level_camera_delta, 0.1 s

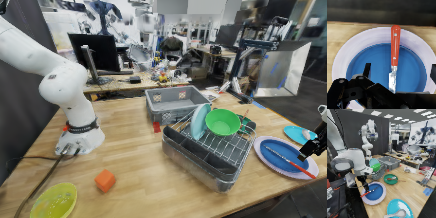R 587 437 335, 0 100 0, -95 0 -30, 88. Camera 536, 1 55 84, 100 -2 0

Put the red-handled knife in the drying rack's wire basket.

R499507503500499501477
